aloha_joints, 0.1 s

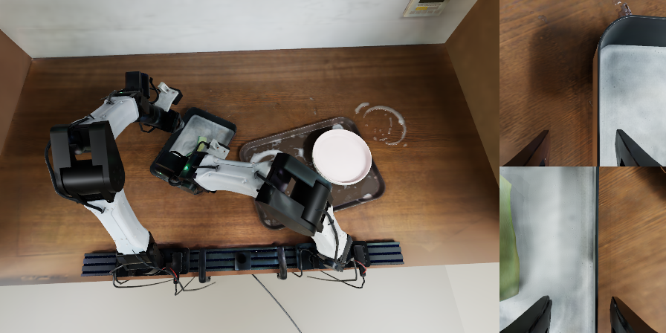R joints 63 117 82 -43 25 92, 254 94 50, 45 -3 -89, -45 -87 -20, 38. L joints 2 114 75 -33 20 25, 429 207 45, 30 -33 -90, -45 -88 17, 43. Camera -44 -24 843, 36 -1 -93, -4 -100 -1
[0.033, 1.984, 1.310, -0.572, 0.351, 0.440, 0.46, 1.095, 2.045, 1.425, -0.758, 0.438, 1.604, 0.40]

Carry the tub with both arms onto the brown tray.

[0.023, 1.990, 1.298, -0.573, 0.347, 0.441, 0.45, 1.094, 2.048, 1.388, -0.740, 0.437, 1.604, 0.41]
